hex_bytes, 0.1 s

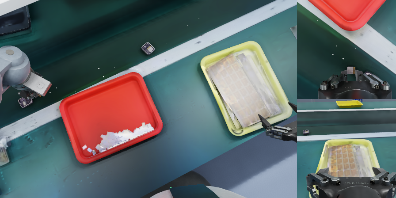R 390 803 204, -30 56 77, 93 -1 36, 103. L -399 915 293, -16 98 8, -44 0 -90, 20. Camera 938, 0 96 28, 100 0 0

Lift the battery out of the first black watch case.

800800800800800800000805800817800800800DBA
